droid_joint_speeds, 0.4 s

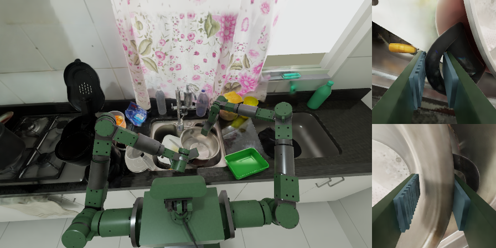R joints 21 78 -29 -73 112 67 -1, 557 -190 184, 15 6 -99, 80 -59 9, 31. L joints -51 106 19 -108 -116 58 -128, 334 -15 221, 33 2 -94, 28 -96 8, 19. Camera -118 -23 1122, 63 -2 -78, -5 -100 -2

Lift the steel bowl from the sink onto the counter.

[0.10, -0.01, 0.00, -0.06, 0.03, 0.08, 0.05, 1.00, 0.01, -0.07, -0.11, -0.03, 0.02, 0.08, 0.01, 1.00]
